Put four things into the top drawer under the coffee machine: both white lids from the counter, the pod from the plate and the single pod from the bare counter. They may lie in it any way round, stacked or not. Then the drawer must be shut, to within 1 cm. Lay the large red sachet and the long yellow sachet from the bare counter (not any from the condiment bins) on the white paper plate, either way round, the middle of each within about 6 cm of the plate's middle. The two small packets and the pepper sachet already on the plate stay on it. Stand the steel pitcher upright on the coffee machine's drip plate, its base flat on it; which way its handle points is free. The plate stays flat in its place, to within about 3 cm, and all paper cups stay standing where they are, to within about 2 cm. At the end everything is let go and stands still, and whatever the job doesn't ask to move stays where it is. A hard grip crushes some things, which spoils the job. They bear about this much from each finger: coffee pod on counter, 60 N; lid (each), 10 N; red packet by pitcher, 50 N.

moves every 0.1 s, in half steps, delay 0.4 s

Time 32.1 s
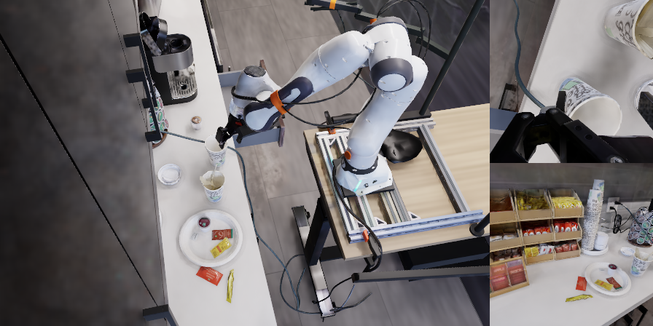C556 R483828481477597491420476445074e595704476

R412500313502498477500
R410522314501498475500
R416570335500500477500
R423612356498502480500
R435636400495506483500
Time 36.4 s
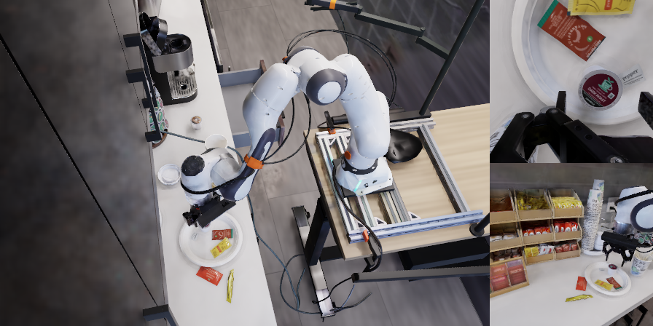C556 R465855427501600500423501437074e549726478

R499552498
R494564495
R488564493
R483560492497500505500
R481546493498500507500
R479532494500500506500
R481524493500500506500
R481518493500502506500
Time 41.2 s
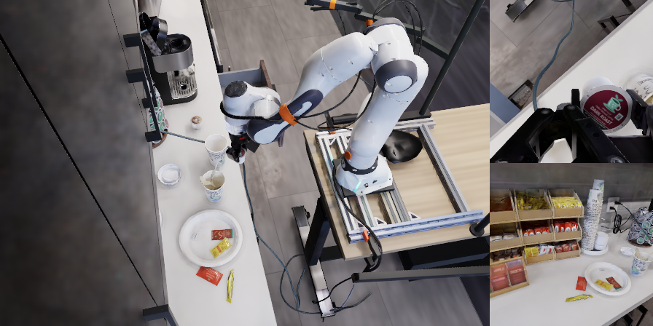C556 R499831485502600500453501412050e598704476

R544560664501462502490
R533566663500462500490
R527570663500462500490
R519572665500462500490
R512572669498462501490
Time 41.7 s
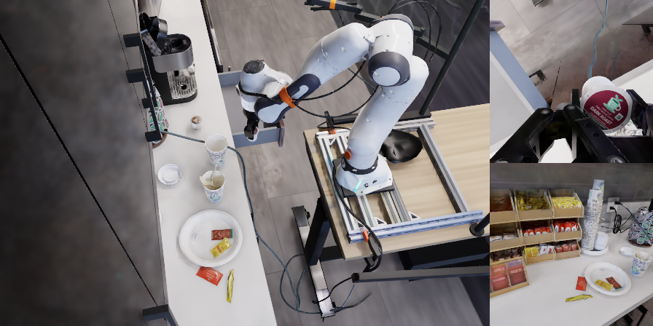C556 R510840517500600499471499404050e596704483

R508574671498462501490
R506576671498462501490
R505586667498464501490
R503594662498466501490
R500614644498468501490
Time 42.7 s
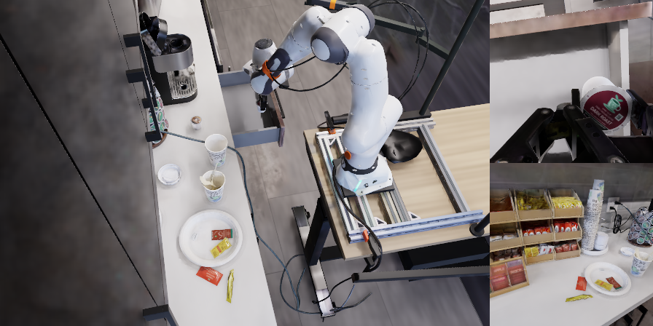C556 R519871577501600500510500400050e570722517

R476596505497494505490
R479566506498496507490
R481542508498496507490
R484528509498496507490
R485512506497496505490
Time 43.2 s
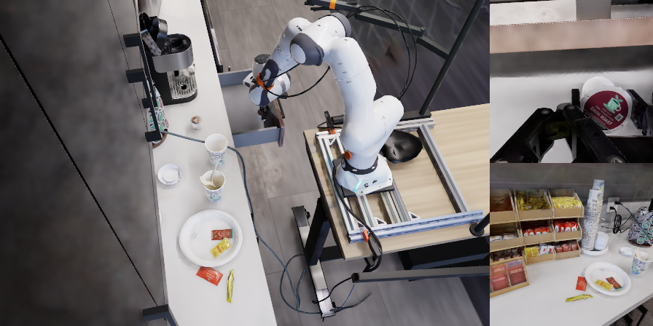C556 R520900583503600499515499401050e560740531

R487502504497496505490
R488494503497498505490
R490490501497498505490
R491490498497498505517
R493490498497498505517
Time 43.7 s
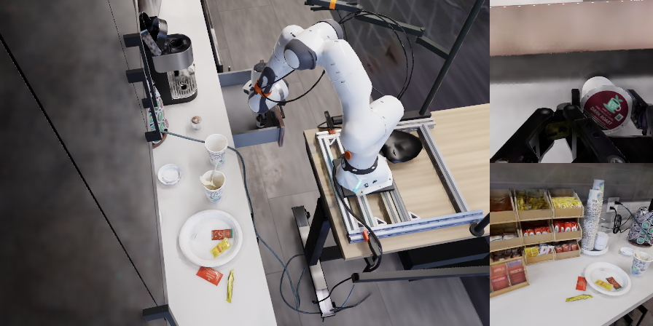C556 R519908583502600500515499401050e557748535

R493490498497498505517
R498490499499498502510
R500490500
R499492498
R499492496
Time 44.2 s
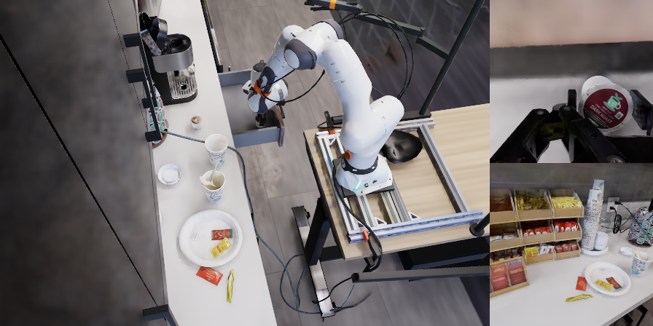C556 R518908584501600499516499401066e557748536

R499492496
R501494496
R503496497
R505498494
R507498494
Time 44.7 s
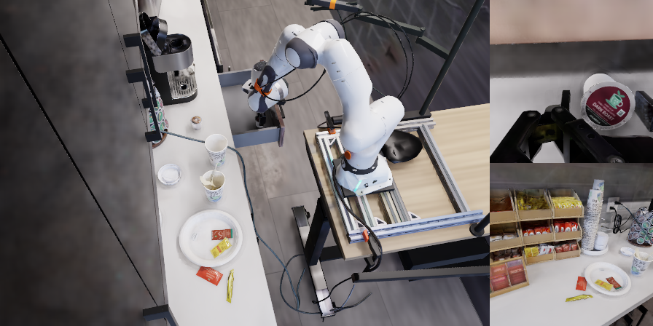C556 R517907584500600499517499401067e558748536

R505498494
R503498497
hold
hold
hold
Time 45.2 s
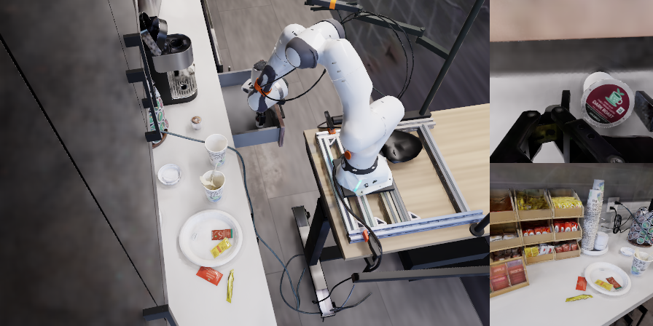C556 R518907584500600499516499401067e558747536

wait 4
R502478501
R502454499
R501412496
R501376489
R500342471498502501500
R499324454
R497322424498506501492
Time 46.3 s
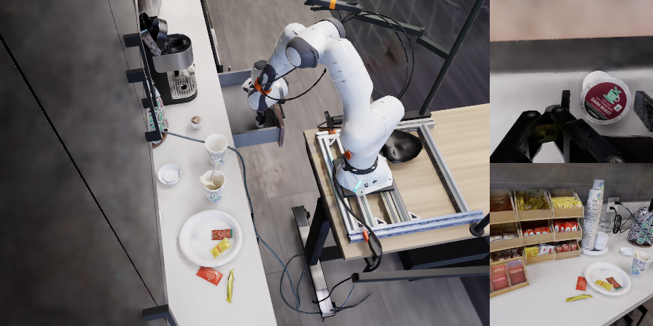C556 R517901584500600499516499401067e561741532

R492330400499510498492
R487350370499514498495
R483370355500516500500
R483396340500518500500
R481414335502518499500
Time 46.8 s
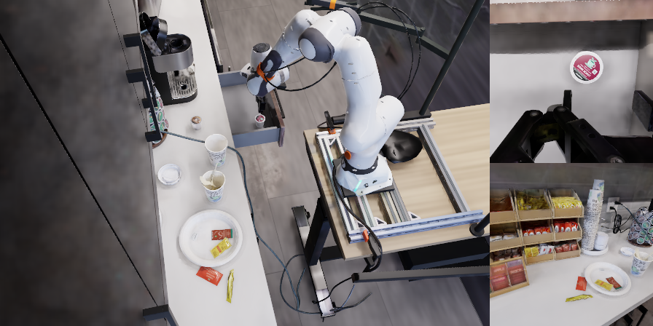C556 R515872576500600499515499401059e569724519

R480432331502520499500
R478442331502520499500
R474448333502520501500
R473450335504522501500
R471450338504522501500
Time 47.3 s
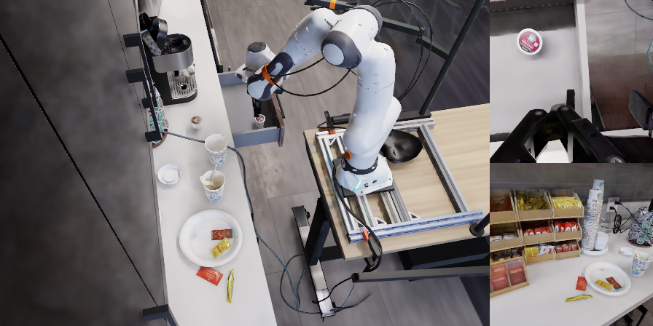C556 R510856549500600498508498400059e579711501

R470450338502522501500
R468450339502522501500
R466450339502522501500
R463454338502522501500
R461456336502522501500
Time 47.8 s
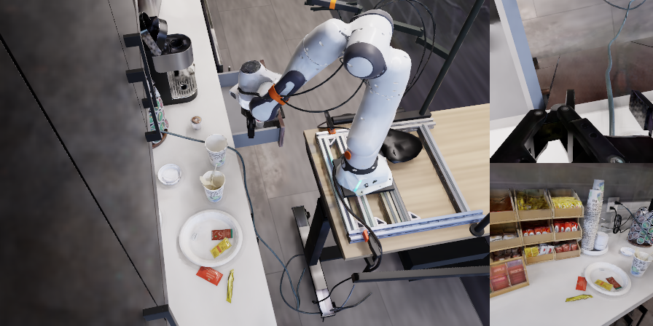C556 R505848512501600498498498400059e588706486

R458458335502522501500
R454458334502522501500
R448460334502522501500
R444462331501522502500
R442468329501520502500
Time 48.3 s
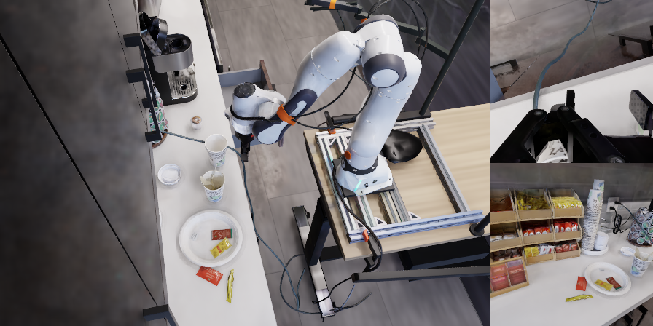C556 R500842480501600499487499401059e593705478

R441476326500520500500
R438486324499520498500
R433492321499520498500
R431502320499522498500
R430508316499522498500
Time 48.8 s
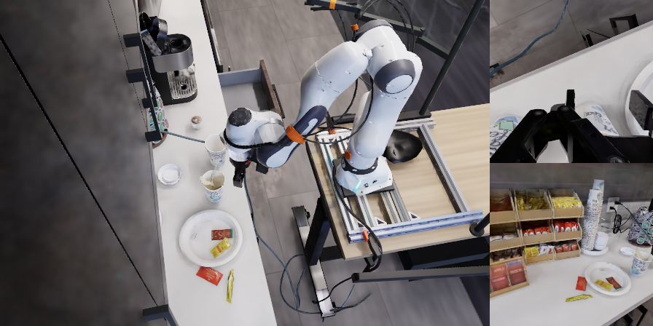C556 R496836451499600499478499402059e591705474

R429518314499522496500
R429526314497522497500
R427538315497522497500
R428546317497522497500
R429574333499522496500
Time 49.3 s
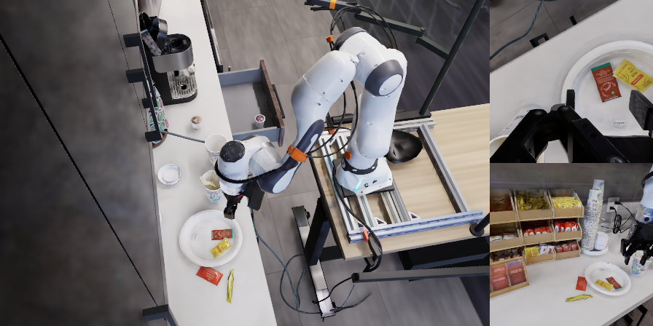C556 R491834419499600501469500405059e579709471

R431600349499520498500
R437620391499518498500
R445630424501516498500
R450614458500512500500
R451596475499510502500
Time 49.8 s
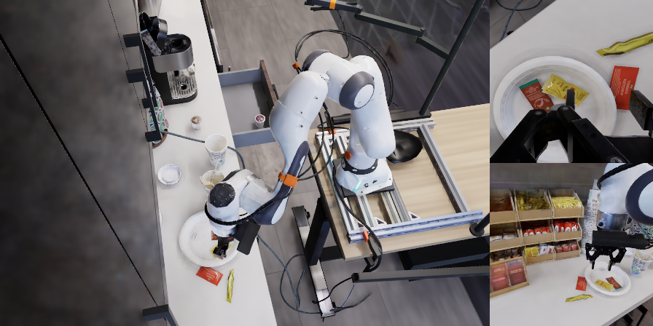C556 R485841388500600499461499408059e560720464

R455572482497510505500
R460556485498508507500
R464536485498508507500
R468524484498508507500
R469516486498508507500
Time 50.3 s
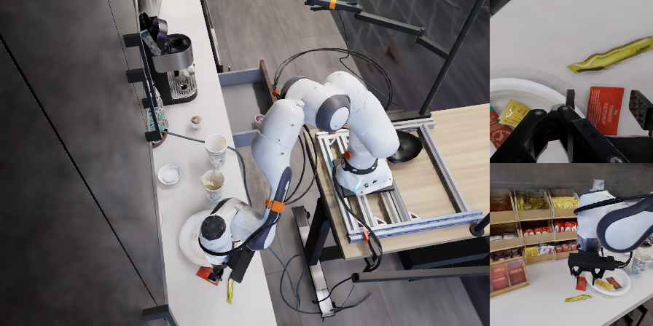C556 R483860380503600501458502409059e548733457

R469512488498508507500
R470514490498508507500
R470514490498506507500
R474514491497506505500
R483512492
